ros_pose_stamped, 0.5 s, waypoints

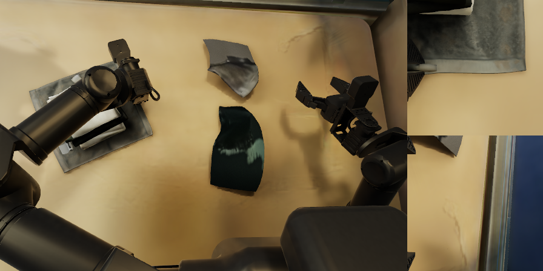R 483 -235 140, 81 13 -57, 15 -99 0, 108. L 465 330 18, 10 19 -98, 39 -91 -13, 9. Camera 159 193 846, 20 -11 -97, -2 -99 11
right_pose: {position: {x: 0.4828, y: -0.2349, z: 0.1402}, orientation: {x: -0.882, y: -0.067, z: -0.464, w: 0.037}}
right_gripper: {position: 0.1078}
left_pose: {position: {x: 0.4654, y: 0.3303, z: 0.0177}, orientation: {x: -0.975, y: -0.195, z: -0.069, w: 0.083}}
left_gripper: {position: 0.0091}

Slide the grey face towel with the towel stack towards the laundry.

left_pose: {position: {x: 0.4355, y: 0.2210, z: 0.0213}, orientation: {x: -0.989, y: -0.096, z: -0.076, w: 0.079}}
left_gripper: {position: 0.0000}
